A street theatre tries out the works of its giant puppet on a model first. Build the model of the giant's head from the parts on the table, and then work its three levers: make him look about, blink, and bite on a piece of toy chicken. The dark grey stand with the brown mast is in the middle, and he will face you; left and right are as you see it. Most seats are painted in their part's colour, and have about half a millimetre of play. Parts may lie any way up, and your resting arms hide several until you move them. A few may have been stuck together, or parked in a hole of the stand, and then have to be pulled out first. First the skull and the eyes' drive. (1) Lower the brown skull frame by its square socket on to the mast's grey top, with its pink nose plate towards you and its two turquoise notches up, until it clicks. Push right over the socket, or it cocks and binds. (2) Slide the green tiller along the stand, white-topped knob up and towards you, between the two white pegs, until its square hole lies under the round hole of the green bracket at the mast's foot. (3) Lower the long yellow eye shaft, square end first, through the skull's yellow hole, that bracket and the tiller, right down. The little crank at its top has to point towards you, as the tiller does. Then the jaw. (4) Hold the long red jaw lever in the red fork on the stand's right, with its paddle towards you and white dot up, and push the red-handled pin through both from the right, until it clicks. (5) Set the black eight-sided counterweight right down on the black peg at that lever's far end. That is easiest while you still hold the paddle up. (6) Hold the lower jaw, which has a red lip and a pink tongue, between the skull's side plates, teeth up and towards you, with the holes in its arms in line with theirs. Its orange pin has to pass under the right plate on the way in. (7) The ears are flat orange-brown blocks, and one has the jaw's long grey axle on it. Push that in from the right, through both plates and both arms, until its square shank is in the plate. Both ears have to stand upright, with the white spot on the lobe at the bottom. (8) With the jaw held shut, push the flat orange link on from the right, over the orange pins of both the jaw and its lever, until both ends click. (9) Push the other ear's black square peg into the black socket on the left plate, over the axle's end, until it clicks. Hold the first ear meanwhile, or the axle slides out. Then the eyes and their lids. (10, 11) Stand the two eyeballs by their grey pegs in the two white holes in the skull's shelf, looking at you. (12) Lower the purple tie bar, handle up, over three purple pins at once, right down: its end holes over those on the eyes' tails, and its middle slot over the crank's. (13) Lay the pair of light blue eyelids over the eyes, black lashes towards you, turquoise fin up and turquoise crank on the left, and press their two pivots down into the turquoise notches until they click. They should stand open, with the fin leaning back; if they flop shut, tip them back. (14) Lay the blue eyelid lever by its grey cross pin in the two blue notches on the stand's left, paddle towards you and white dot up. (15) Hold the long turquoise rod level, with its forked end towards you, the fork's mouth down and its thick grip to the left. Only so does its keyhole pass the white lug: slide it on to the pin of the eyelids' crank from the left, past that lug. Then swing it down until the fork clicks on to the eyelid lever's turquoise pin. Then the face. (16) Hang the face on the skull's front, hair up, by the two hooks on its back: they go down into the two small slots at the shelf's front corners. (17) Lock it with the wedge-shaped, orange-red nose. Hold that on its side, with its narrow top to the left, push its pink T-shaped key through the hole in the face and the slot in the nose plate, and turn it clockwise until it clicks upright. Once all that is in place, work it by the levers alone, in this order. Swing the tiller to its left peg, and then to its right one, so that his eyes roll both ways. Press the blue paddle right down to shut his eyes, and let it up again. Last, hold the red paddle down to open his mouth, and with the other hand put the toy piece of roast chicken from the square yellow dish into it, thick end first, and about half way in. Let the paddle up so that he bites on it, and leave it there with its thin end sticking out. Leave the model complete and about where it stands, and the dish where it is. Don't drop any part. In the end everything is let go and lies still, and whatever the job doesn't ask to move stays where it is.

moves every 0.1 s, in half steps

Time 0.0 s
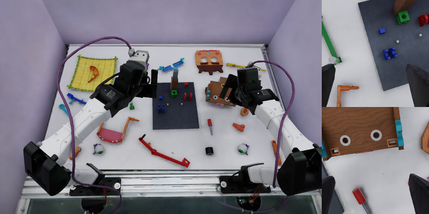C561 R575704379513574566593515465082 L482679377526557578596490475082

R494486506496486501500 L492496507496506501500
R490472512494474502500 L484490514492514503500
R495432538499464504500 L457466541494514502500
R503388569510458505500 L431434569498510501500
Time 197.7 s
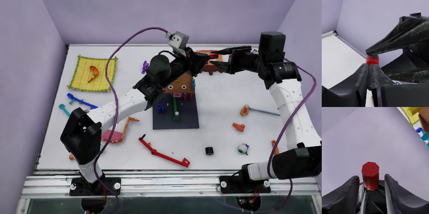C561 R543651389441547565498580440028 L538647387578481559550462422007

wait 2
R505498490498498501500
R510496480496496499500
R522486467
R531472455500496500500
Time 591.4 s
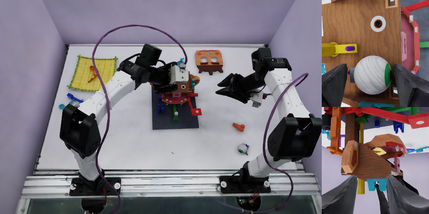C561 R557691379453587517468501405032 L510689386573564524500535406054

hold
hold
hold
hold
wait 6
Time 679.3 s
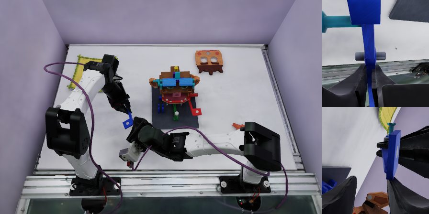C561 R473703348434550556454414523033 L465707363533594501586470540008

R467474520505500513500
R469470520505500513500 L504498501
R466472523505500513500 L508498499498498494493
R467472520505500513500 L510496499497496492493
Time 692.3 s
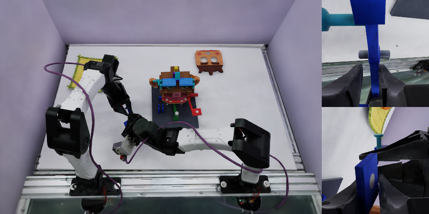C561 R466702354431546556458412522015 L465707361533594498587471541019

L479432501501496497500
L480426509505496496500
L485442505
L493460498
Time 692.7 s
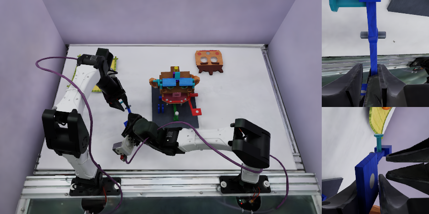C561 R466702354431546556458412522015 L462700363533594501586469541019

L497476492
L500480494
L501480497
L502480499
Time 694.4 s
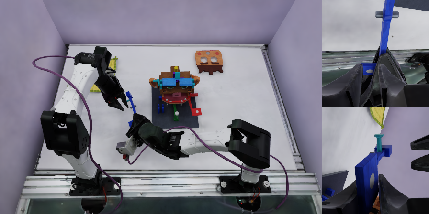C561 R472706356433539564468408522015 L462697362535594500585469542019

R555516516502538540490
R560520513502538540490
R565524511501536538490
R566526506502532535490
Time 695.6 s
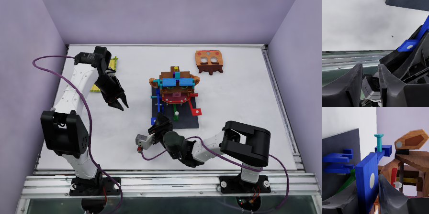C561 R495713362447520582501403523015 L462697362535594500585469542019

R505534515
R505534513
R505534513496498495490
R507534513496498495490
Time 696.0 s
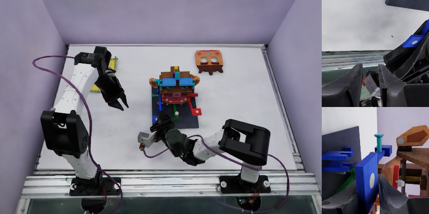C561 R496714364447519582502403524015 L462697362535594500585468542019

R507536513496500495490
R503534509496498495490
R500532506495498493490
R496530501495498493490
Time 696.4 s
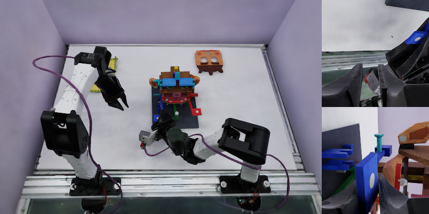C561 R497715366447519583502403524015 L462697362535594500585468542019

R496530499496498495490
R496528501496498495490
R496528499496498495490
R496526499496498495490
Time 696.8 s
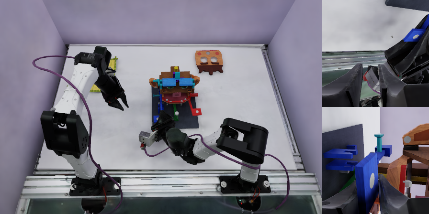C561 R497717365447521582500403525015 L462697362535594500585468542019

R498516501
R498506501
hold
hold
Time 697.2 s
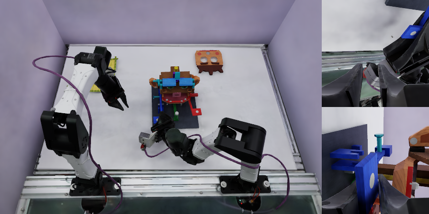C561 R497719365447523582499403526015 L462697362535594500585468542019

hold
R501500502
R500504500499500503490
R500508500
R500510500499498504490
R502510499
R504512501498498505490
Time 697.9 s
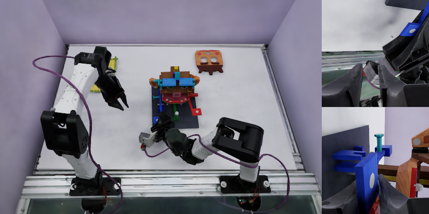C561 R497720366446522581499403526015 L462697362535594500585468542019

R506508498
R505506496
R503504497
R503504497
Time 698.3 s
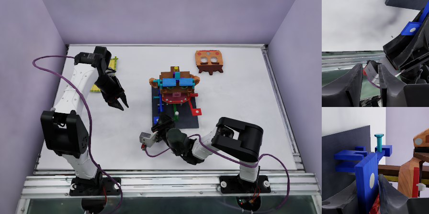C561 R497721366446522581500404527015 L462697362535594500585468542019

R503504497
R505504496
R503504497
hold
hold
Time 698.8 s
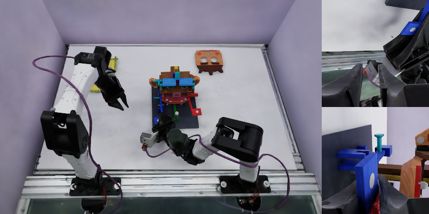C561 R498721366446522581500404527015 L462697362535594500585468542019

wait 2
R499502498
R499506498
R499510498
R499512498
R499512498
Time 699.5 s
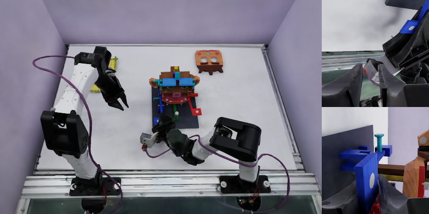C561 R497722366445522581501404527015 L462697362535594500585468542019

R500510500
R502510499
R502510499
R499512498
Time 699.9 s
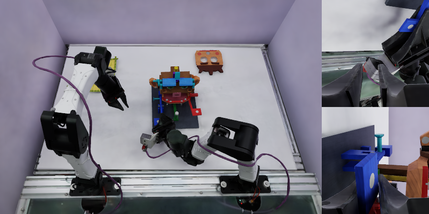C561 R497723366445522581501404527015 L462697362535594500585468542019

R500514500
R500500500500500500490
R500500500
hold
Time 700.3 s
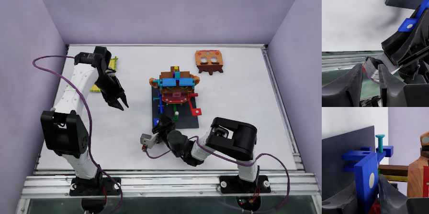C561 R497724366445521581503404526014 L462697362535594500585468542019

hold
hold
R500500500499500496490
hold
R498502501
R498504501
R498508501
R498512501
R500514500
R500518500
R500524500498500494490
R500524500
R500500500500500500490
hold
hold
hold
R499502498
R501500497
R501502496
R501502496
R500500500
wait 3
R501498497497500497490
R502496495495498493490
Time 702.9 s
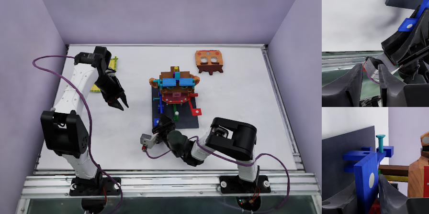C561 R497724365445521581503404526014 L462697362535594500585468542019

R501482496494498496490
R499464498
R498466501
R499472503
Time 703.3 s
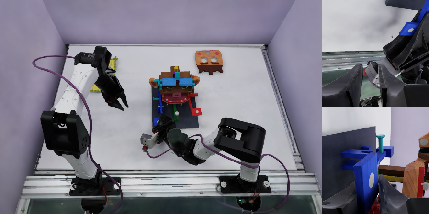C561 R498722364444525579499404530014 L462697362535594500585468542019

R498482505
R498486505
R498486505
R498484505
R498486505
R498486505
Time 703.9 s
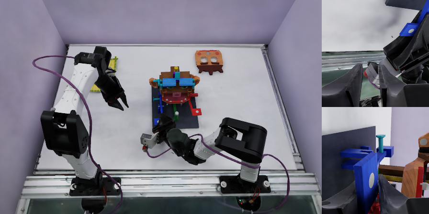C561 R498721364444526579498405530014 L462697362535594500585468542019

R498486505
R498486505
R498486505
R497488503
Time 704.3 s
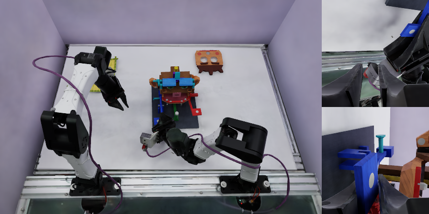C561 R497721365445525579499405530014 L462697362535594500585468542019

R499492503
R498496501
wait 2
R498502501
R498508501
R498508501
R498508501
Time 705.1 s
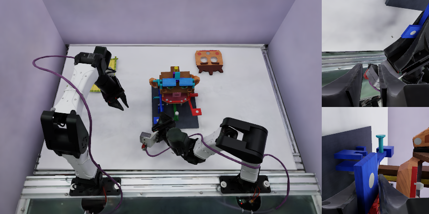C561 R497719365445524580501404529014 L462697362535594500585468542019

R500510500
R500512500
R500514500
R500514500
R500514500
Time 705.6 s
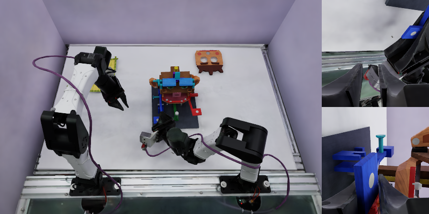C561 R497719365445523580502404528014 L462697362535594500585468542019

R502514499
R502514499
R502508499
R502506499
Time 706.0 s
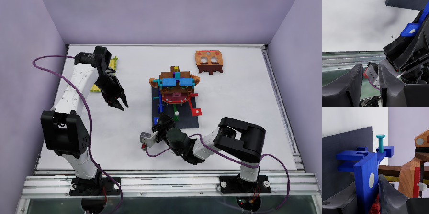C561 R497720365445523580501404529014 L462697362535594500585468542019

R501504497
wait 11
R499502498
R499500498498500501490
R500502500
R500506500
R500510500
R499512498
R500512500
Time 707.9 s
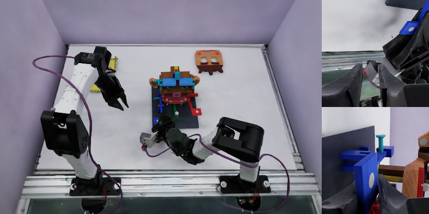C561 R497722365445524580500404529014 L462697362535594500585468542019

R500510500
R500508500
R499508498
R499508498
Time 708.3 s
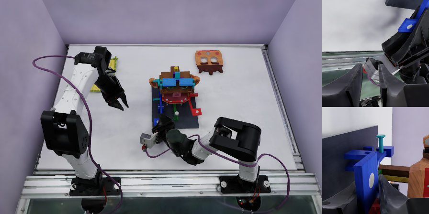C561 R497724365445525580500404529014 L462697362535594500585468542019

R500508500
R500508500
R500512500
R500500500500500500490
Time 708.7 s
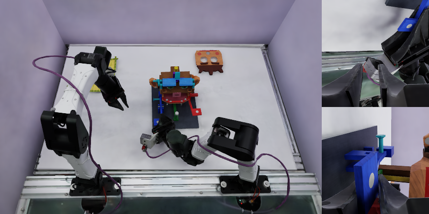C561 R497724365445523580502404528014 L462697362535594500585468542019

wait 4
R500498500
R500500500
R500502500
R500506500
R500508500
R500510500
R500514500
R500516500497500497490
R500520500
R500522500
R500520500
R500520500
R500520500
R500520500
R500520500
R500500500500500500490
hold
R499500498
hold
R501504497497498497490
R502510495494498494490
R502516495494498494490
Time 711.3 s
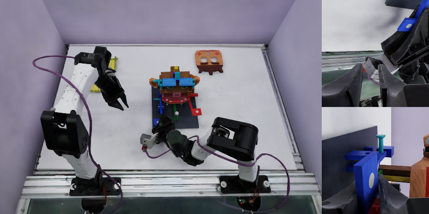C561 R497725365445524580501404529014 L462697362535594500585468542019

R506520494493498492490
R504516494494500494490
R504518494494500494490
R504518494494500494490
R504518494494500494490
R503512497496500495490
R501508497497500499490
R499502498
R499496498501500502490
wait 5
R498504501
R498510501
R498510501
R498510501
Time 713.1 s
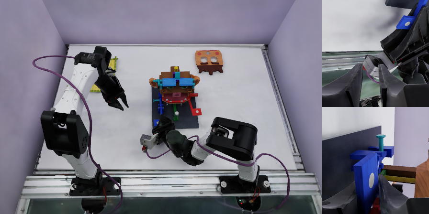C561 R497726365445525580500404530014 L462697362535594500585468542019

R498506501
hold
hold
hold
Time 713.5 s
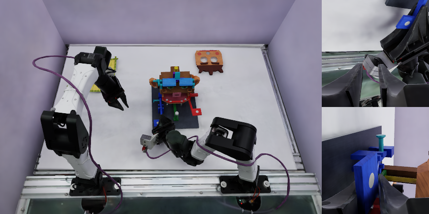C561 R497726365445525580500404530014 L462697362535594500585468542019

hold
R500500500
hold
hold
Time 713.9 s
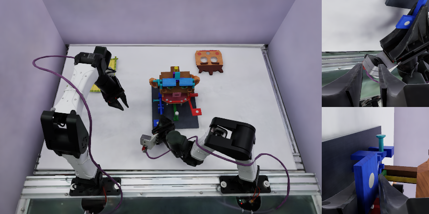C561 R497726365445524580501404529014 L462697362535594500585468542019

hold
R500500500500500500518
R500500500500500500518
R500500500500500500517
hold
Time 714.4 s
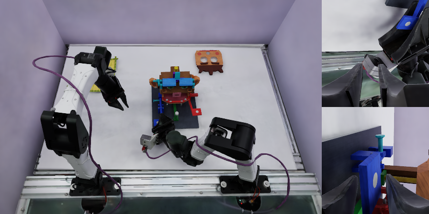C561 R497726365445524580501404529031 L462697362535594500585468542019

hold
hold
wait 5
R516496486500502500500 L476514523513498508510
R532492470500506500500 L450530545526498514510
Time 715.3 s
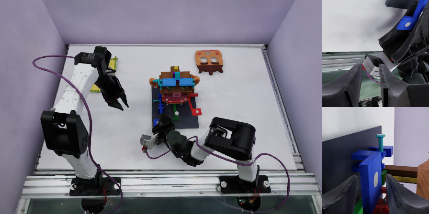C561 R498727365445525580500404530031 L461697364534594502585468541025

R547490447497504499500 L409552560535492526508
R550474431497504503500 L374570562537486533500
R542464438490504514500 L349570554540482541500
R539470450484506521500 L340564551542480545500
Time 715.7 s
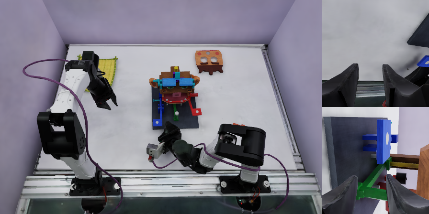C561 R504725354443526578500405532031 L444708370520597515585475545029

R543472483472514534500 L334558540541480549500
R547472507460520542500 L331554533540478553500
R552458522451526558500 L332552511534476554500
R559450528446528568500 L332550494528474554500
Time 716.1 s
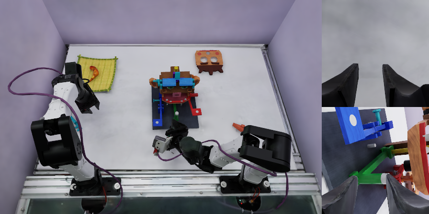C561 R508719354444526579520412543031 L424717371500596527584485552029

R566454519441526572500 L345540481522474549500
R568464507439524573500 L357534475519476546500
R568474495437520574500 L390522478516482539500
R567480485436520576500 L417512481513486531500
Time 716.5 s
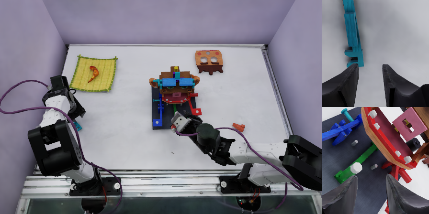C561 R520705359446520582563445555031 L403726365478593531577498564029

R563474475434516583500 L447500494511492524500
R560466472437514591500 L467494501508496516500
R550466480440510598500 L478494504507498513500
R540474486442508599500 L484496502505498509500
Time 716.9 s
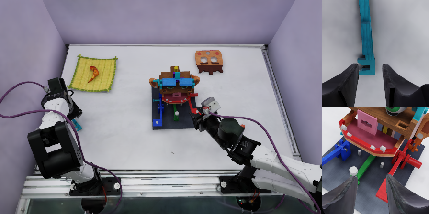C561 R530694359447512584584495554031 L400726364472591532576500565029

R529500504440504598500 L485496501505498509500
R522510515440500598500 L487496498505498509500
R526516525442498599500 L489496498505498507500
R527500528448498604500 L491496499
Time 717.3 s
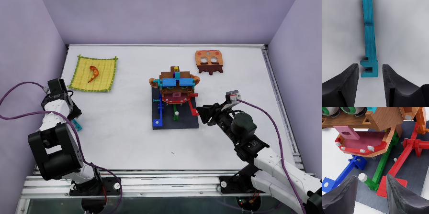C561 R539696364450511586579547540031 L399726364470589534576501565029

R540494528455500601500 L494498502
R553490528460502597500
R560486519468504588500
R559480511474504582500 L501504497
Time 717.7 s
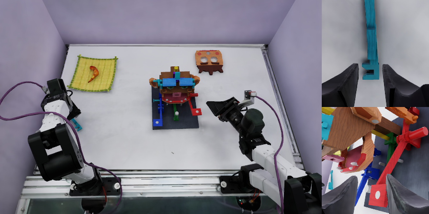C561 R550700371455511589553583516031 L398725365468588535575501566029

R542478500482500564500 L501502497
R530480496490498548500
R509482490496494529500
R499484490502492516500
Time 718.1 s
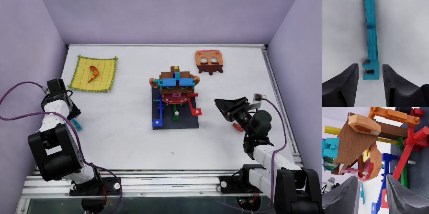C561 R556699372456508589532594507031 L398725365468588534575501566029

R493488492503494508500
R495492493503496503500
R499496496
R499498496
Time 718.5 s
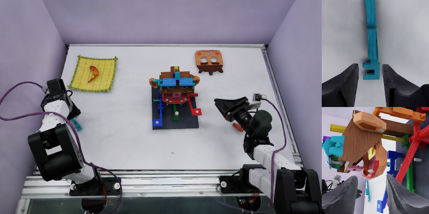C561 R556698371454507589529595508031 L398725364468588534575501566029

R501498496
hold
hold
hold
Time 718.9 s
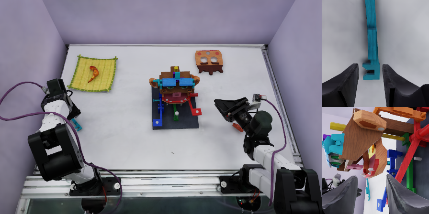C561 R556698371454506588529595509031 L398725364468588534575501566029

hold
hold
hold
hold
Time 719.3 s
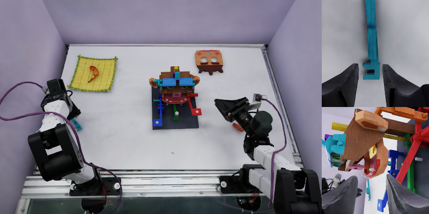C561 R556698371454506588529595509031 L398725364469589534575501566029

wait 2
L493512511502502499500
L487522522504502501500
L482532526
L484538527
L488528521
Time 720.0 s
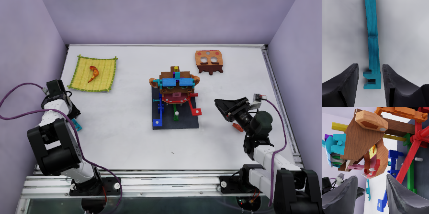C561 R556698371454506588529595509031 L396729366469589533576501565029

L488524521
L488520521505500502500
L488520521
L491518516
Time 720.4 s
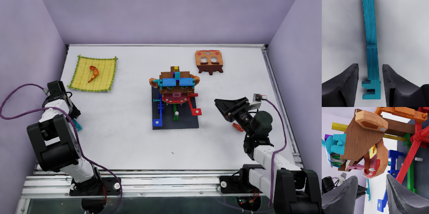C561 R556698371454506588529595509031 L395733367469589534576501565029

L492516513
L491518512
L491522512503500501500
L493520509
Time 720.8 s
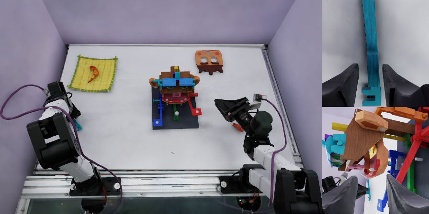C561 R556698371454506588529595509031 L394735368469589533576501565029

L495514510
L495506510
L497504510
L497504510
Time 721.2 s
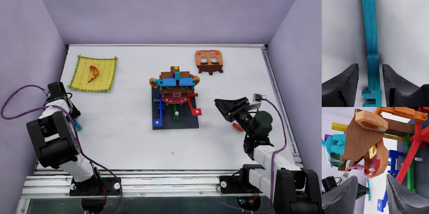C561 R556698371454506588529595509031 L394736368469589533576501565029

L497504510
L498504507
L499504504
hold
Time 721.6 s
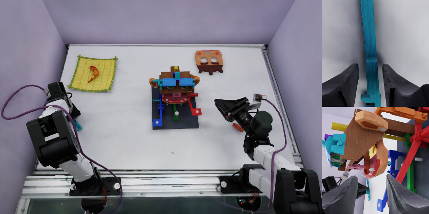C561 R556698371454506588529595509031 L394736369469588535576501565029

hold
hold
hold
L501500497499500498471
